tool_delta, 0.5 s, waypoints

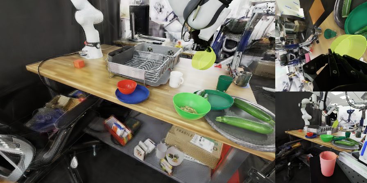R 356 165 664, 68 68 27, -59 73 -36, 4. Camera 412, 2 53 84, 100 -3 0

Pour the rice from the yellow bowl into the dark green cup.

R485604462422480506496
